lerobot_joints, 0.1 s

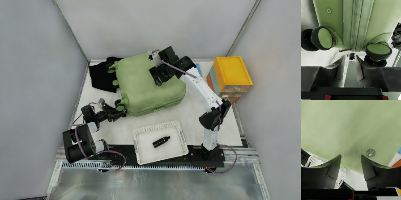R joints 36 111 126 -67 -4 -5, 360 -25 274, 45 43 -78, 69 -72 0, 57. L joints 23 73 12 24 76 -56, 227 211 120, 56 -82 -13, 11 -9 99, 30. Camera -161 2 956, 49 3 -87, 1 -100 -3
{"right_j1.pos": 35.8, "right_j2.pos": 110.8, "right_j3.pos": 126.3, "right_j4.pos": -67.2, "right_j5.pos": -4.0, "right_j6.pos": -5.4, "right_grip.pos": 67, "left_j1.pos": 22.7, "left_j2.pos": 73.4, "left_j3.pos": 12.3, "left_j4.pos": 24.3, "left_j5.pos": 75.9, "left_j6.pos": -55.9, "left_grip.pos": 36}

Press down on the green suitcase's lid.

{"right_j1.pos": 34.7, "right_j2.pos": 109.2, "right_j3.pos": 122.9, "right_j4.pos": -64.2, "right_j5.pos": -4.1, "right_j6.pos": -5.0, "right_grip.pos": 68, "left_j1.pos": 22.7, "left_j2.pos": 74.0, "left_j3.pos": 12.9, "left_j4.pos": 26.5, "left_j5.pos": 78.0, "left_j6.pos": -56.5, "left_grip.pos": 38}
